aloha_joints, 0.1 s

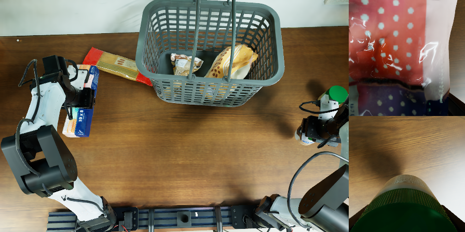R joints -37 88 61 -52 -6 -22, 252 -422 102, 23 -4 -97, -21 -98 -1, 66. L joints 15 108 80 -47 4 19, 394 351 85, 25 -2 -97, -3 -100 1, 73. Camera 23 24 894, 36 0 -93, -2 -100 -1
[0.257, 1.889, 1.389, -0.825, 0.070, 0.330, 0.61, -0.651, 1.530, 1.065, -0.901, -0.101, -0.392, 0.55]

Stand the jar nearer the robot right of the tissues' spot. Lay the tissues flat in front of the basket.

[0.257, 1.889, 1.390, -0.829, 0.067, 0.331, 0.27, -0.653, 1.529, 1.071, -0.903, -0.102, -0.394, 0.21]
